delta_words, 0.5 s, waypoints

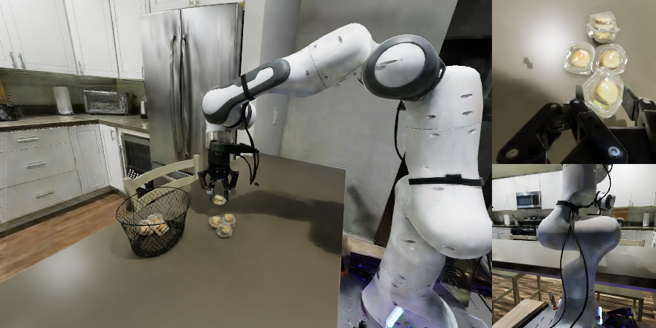R -67 339 590, 8 92 -39, -87 -13 -47, 46. Camera 408, 2 34 94, 100 -7 0

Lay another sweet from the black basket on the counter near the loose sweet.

R left 4 down 4 away 4 ccw 2 tipleft 1 close 1
